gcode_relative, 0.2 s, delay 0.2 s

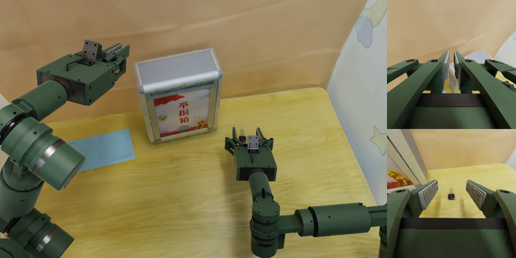R 539 -161 71, 83 -11 -55, -13 -99 0, 61. L 590 141 394, 79 -35 -50, -40 -91 0, 9. Camera 67 47 953, 49 -6 -87, -11 -99 0

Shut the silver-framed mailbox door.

T1 G91 G1 X-0.2 Y0.1 Z5.8 A0.0 B0.0 C0.0 S68.3
T2 G91 G1 X-0.1 Y0.7 Z1.6 A0.0 B0.0 C0.0 S8.8
